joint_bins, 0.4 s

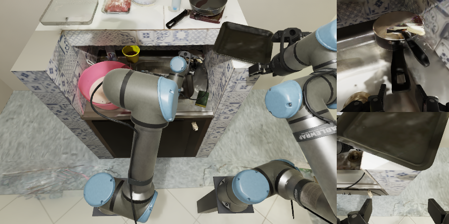R joints -72 -53 -112 -79 84 14, 367 -334 579, 48 2 -88, 3 -100 0, 88. L joints -108 -127 -98 -6 88 3, 702 -94 254, 61 -24 -76, -37 -93 0, 49. Camera -116 42 1085, 53 -2 -85, -2 -100 2

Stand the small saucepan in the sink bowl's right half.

128 128 128 128 128 128 255 128 120 139 125 129 128 123
